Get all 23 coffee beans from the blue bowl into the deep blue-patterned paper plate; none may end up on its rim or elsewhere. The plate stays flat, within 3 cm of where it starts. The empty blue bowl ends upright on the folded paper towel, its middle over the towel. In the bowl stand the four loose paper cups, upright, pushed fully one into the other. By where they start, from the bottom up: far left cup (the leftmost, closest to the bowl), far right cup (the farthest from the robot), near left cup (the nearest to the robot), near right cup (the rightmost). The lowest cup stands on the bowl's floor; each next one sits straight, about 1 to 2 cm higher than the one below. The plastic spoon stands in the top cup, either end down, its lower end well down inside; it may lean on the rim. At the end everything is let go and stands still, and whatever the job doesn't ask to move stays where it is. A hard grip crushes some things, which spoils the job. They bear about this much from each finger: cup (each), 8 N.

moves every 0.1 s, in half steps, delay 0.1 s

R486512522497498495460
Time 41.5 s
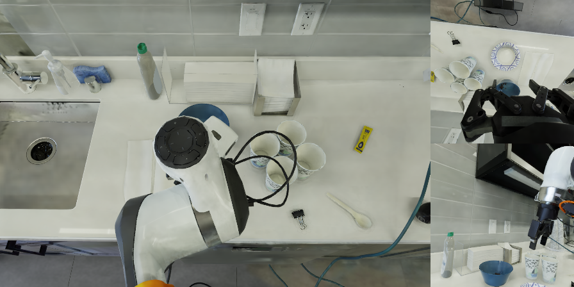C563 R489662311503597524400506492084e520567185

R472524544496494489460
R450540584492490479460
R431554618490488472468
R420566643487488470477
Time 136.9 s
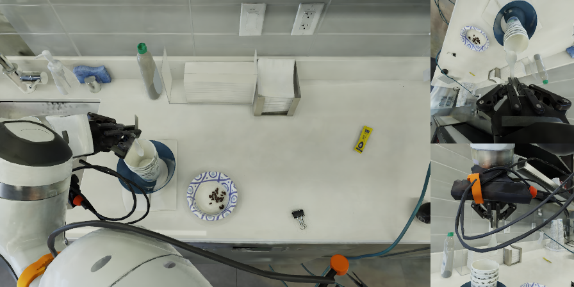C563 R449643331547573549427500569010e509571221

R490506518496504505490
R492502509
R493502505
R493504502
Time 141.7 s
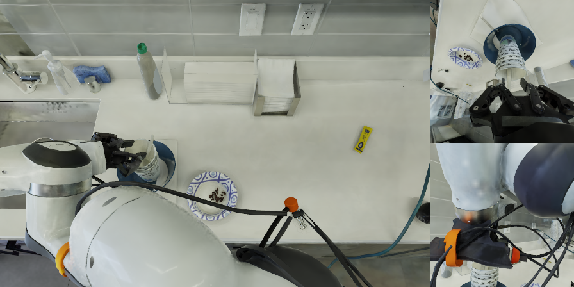C563 R443666330545574549428498570044e506576232

R461390447
R478424462494500495500
R491456476493500496500
R501482487493502496500
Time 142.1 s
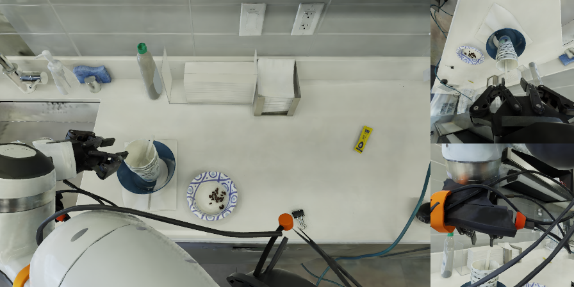C563 R438653325545574551428496569044e505574228

R505494491491502495500
R505496491491502495500
R504496493491502495500
R500496494493502496500
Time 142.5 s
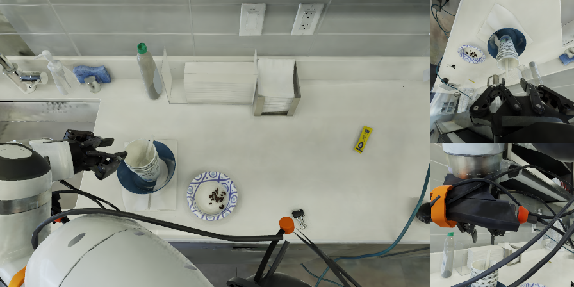C563 R439653324546574549428499570044e505574227

R495498496
R493502499
R493504499
R497504500
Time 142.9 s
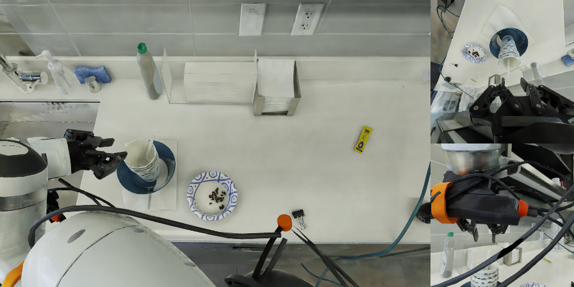C563 R438652324547574547429501570044e505574228

hold
hold
hold
hold
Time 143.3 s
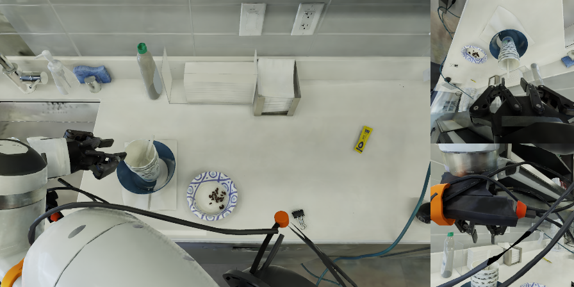C563 R438652324547575547429501570044e504575228

hold
hold
hold
hold
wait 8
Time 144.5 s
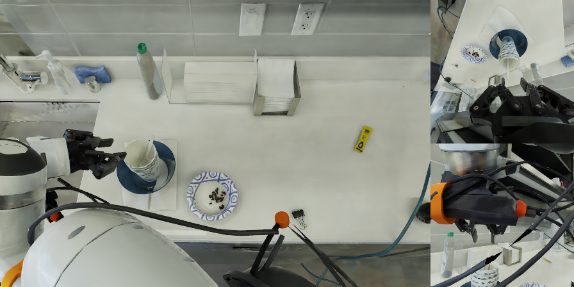C563 R438652324547575547429501570044e504575228

done
